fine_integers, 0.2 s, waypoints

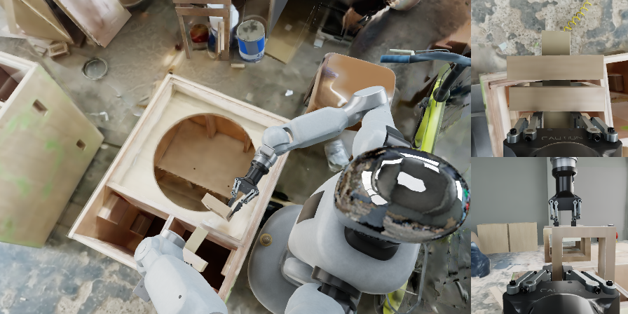R 302 59 871, 12 99 -6, 99 -13 -2, 15. L 360 261 884, 0 0 -100, 100 -10 0, 39. Camera 198 223 1875, 16 -32 -93, -90 -44 0
30246,5905,87074,-13584,-11710,-12513,1500,35988,26127,88415,-23253,-21114,-62,3863

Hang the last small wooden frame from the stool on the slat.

30339,7515,87074,-13511,-11700,-12538,22,35961,26115,88377,-23251,-21104,-76,0
